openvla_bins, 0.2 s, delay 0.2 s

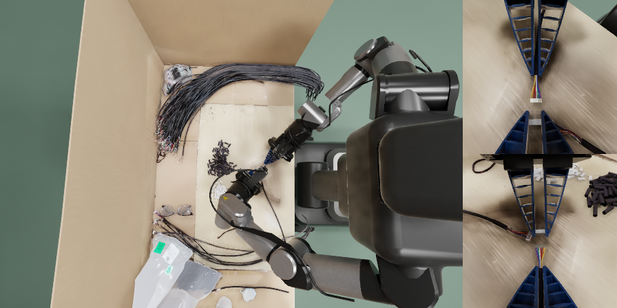R 155 34 1075, -57 64 51, -72 -69 6, 4. L 110 80 1068, 47 -44 76, 73 68 -5, 12. Camera 1096, 1 -10 -100

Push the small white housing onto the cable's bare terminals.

128 128 128 128 128 128 0 128 128 128 127 128 129 0
